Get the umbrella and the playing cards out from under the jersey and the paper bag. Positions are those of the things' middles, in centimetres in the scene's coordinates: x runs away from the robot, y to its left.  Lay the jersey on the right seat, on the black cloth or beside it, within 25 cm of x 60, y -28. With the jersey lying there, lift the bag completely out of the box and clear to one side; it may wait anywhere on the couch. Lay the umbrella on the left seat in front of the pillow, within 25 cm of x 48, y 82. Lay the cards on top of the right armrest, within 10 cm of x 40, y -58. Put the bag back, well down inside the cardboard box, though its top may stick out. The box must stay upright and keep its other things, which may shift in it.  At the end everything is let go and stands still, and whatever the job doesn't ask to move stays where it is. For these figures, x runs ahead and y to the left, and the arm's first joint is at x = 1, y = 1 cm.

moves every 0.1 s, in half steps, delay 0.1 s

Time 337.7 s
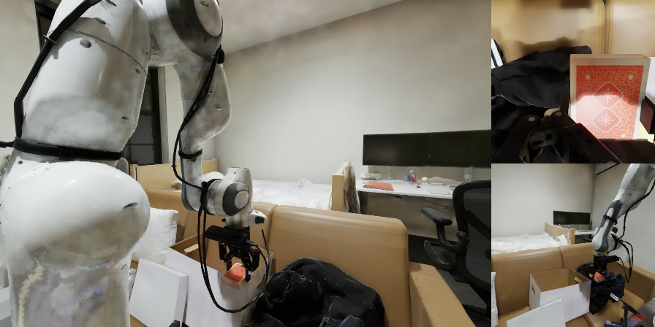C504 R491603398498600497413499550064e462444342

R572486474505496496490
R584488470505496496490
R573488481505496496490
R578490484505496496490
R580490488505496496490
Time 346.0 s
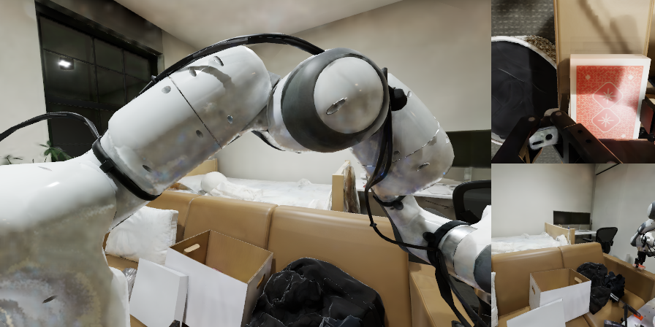C504 R617617333500600500412500548064e518487319

R500514500
R504518500
R504518500
R506522501
R509526501
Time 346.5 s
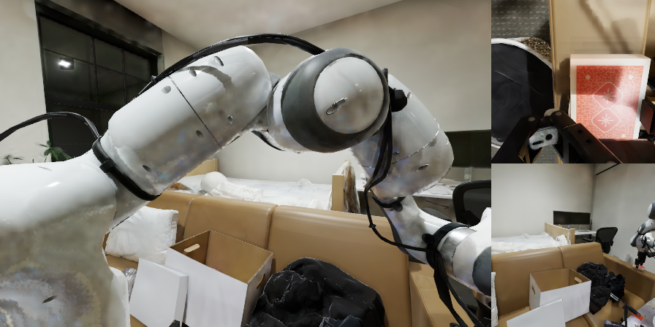C504 R616618333499600500413499548064e518487319

R511526502
R513528501
R515530502
R518528502
R521528504
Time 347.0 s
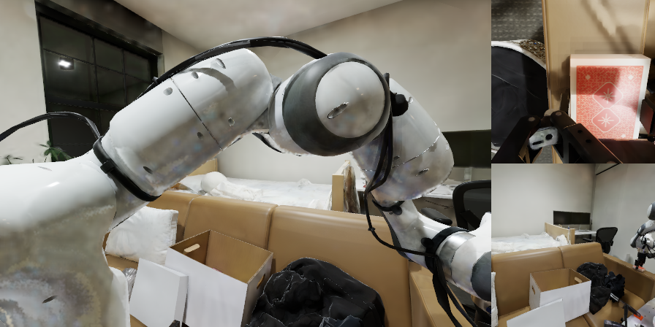C504 R614620333497600500413498548064e518488319

R523530505
R500500500500500500490
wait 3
R500498500
hold
R500496500500500500514
R500494500500500500510
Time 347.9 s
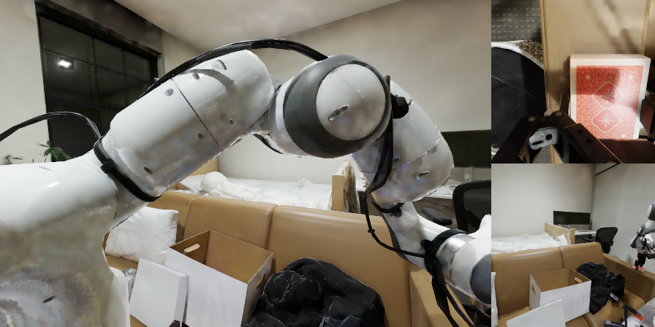C504 R614621333497600500413498548064e518489319

R500486500500500500521
R500478500500500500515
R497448501500500500510
R496422500500500500505
R482390506
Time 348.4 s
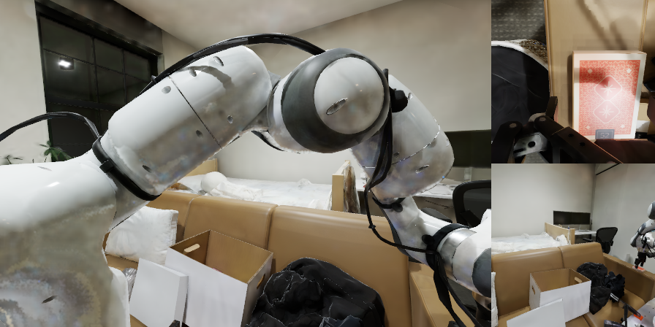C504 R615617333498600500413498549085e517486319

R467368512
R440392524499494502500
R416426533498488503500
R401458538495484504500
R421484524493486503500
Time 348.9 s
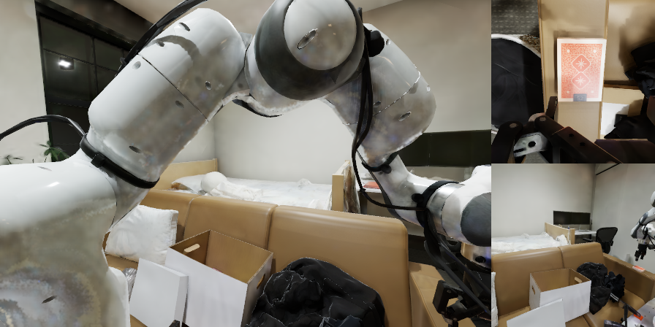C504 R609598337497600501411497546084e510472319

R424496524493484500500
R426500525495482497500
R422502532496480495500
R439500526496484495500
R437496527494484494500
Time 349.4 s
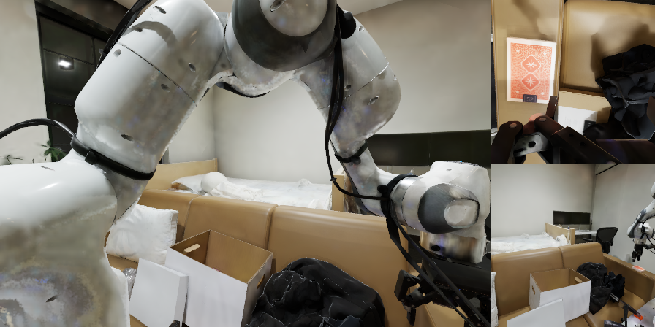C504 R593597343493600499408494538084e503463321

R436494528494482494500
R427496535494480494500
R444496526497484493500
R442494530497484493500
R440494529497484493500
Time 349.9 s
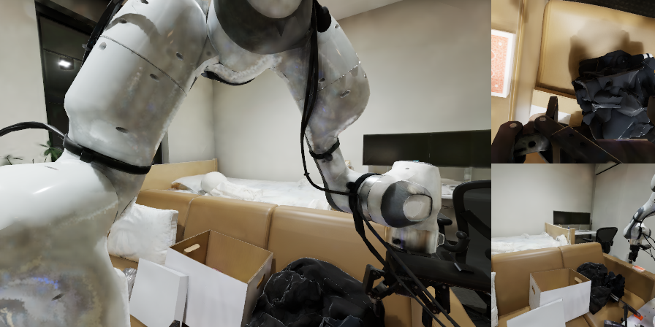C504 R580597350492600496404493529084e497457323

R430494534497482493500
R447494529497486493500
R443494531497486493495
R442494533497484493495
R434494539497484493500
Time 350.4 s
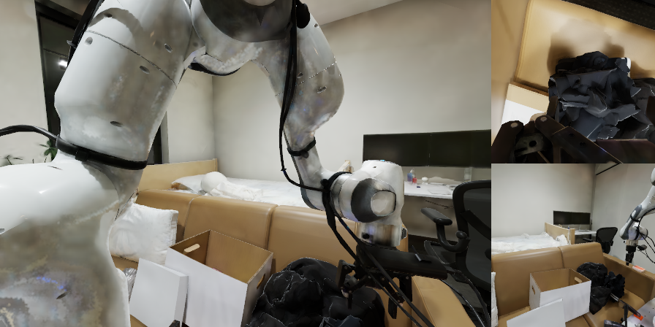C504 R566597356491599494402493519081e491453325

R450494532497488493500
R447494533498488492500
R443494535498486492500
R435494540498484492500
R451494533498488492500
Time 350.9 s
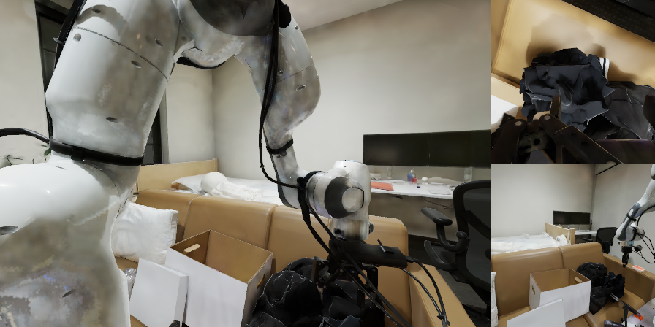C504 R553597362491599491401492509079e486449327

R449492537500488493500
R445492539500486493500
R438492544499486494500
R452492536500488493500
R450492540500488493500
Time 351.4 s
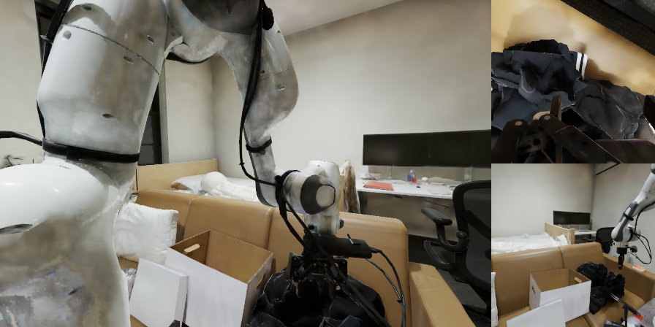C504 R539597368491599489400491500079e480446328

R447492540500486493500
R438494547500486493500
R454494540500488493500
R450492542501488491500
R447492545501488491500
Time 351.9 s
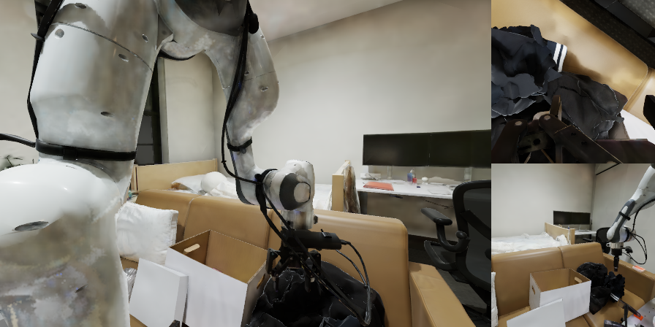C504 R526597374491599486401489490079e475444330

R438492551500486493500
R452492543501488494500
R451492545501488494495
R448492546501486494495
R438494551501486494500
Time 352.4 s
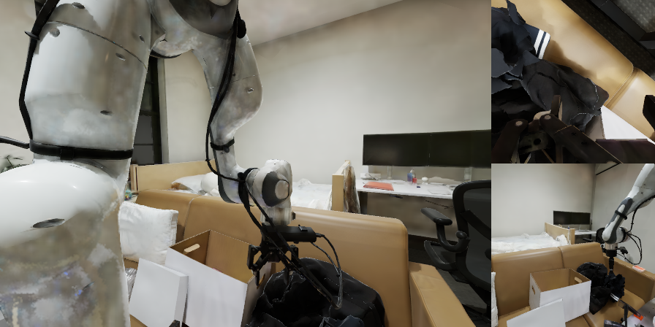C504 R513597381492598484402489481076e470443332

R451494545501488494500
R448492546501488494500
R445492548501486494500
R435492552501486494500
R451492545501488494500
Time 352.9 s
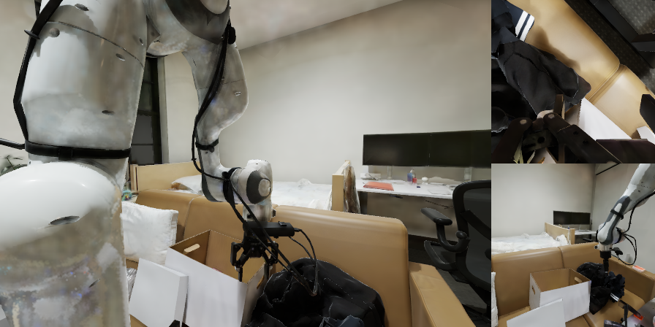C504 R500597387493598482405488472074e466442334

R447492547500488496500
R445492548500486496500
R434492553500486496500
R448492546500488496500
R446492549499488497500
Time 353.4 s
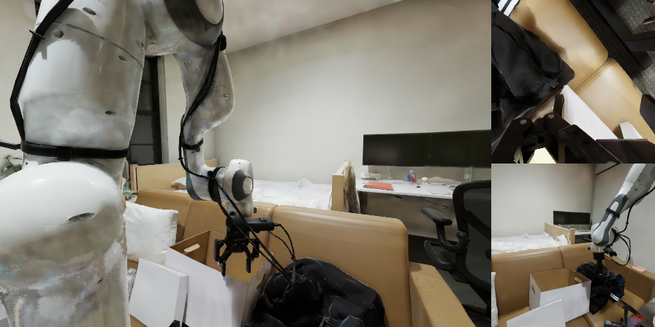C504 R487597394494598481408488463074e463442337

R444492553499488497500
R435492559499486497500
R449492556499488497500
R447494564499488497500
R444496569498488499500
